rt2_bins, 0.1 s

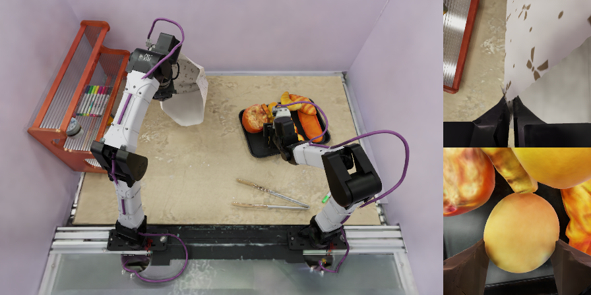R 387 -192 31, 75 6 -66, 8 -100 0, 62. L 408 217 276, 49 25 -83, 27 -95 -13, 4. Camera -155 24 977, 47 -1 -88, -1 -100 0

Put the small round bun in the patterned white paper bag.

0 128 128 130 128 128 128 198 128 128 128 128 128 128 255
